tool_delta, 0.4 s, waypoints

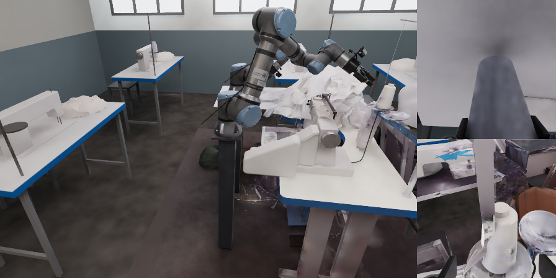R 840 420 1338, 70 54 -47, -56 0 -83, 87. L 499 743 2516, -70 71 -6, 8 -1 -100, 69. Camera 812, -1 48 88, 100 2 0

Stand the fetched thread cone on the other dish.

R527459434513475497501 L438620394488543487460
